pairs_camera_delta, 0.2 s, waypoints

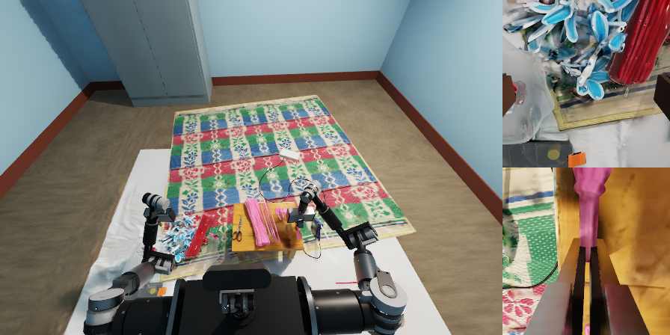R 268 337 1226, 2 65 76, -100 6 -2, 2. L -498 339 1244, 2 65 76, 100 -1 -2, 74. Camera 1432, -3 -65 -76

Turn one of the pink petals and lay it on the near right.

R: position x=+0 y=+3 z=+3 rotation rx=-0.1 ry=+0.0 rz=+0.1 grip=+13
